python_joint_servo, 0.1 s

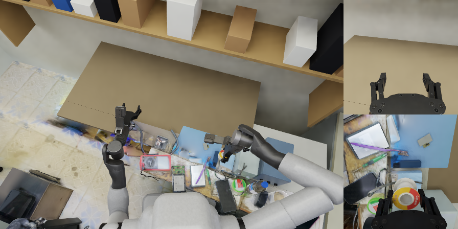R joints 135 58 -143 -118 59 55 41, 331 -249 159, 2 7 -100, 94 -34 0, 49. L joints -11 8 -2 -117 -8 51 -10, 571 217 262, 96 -17 -24, -17 -99 0, 72. Camera 50 26 1245, 43 -1 -90, -3 -100 0
right.servo_j([2.359, 1.010, -2.495, -2.062, 1.022, 0.966, 0.720])
right.gripper.move(0.049)
left.servo_j([-0.189, 0.148, -0.037, -2.036, -0.131, 0.882, -0.170])
left.gripper.move(0.072)

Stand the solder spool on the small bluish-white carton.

right.servo_j([2.378, 1.106, -2.512, -2.080, 0.900, 0.964, 0.802])
right.gripper.move(0.008)
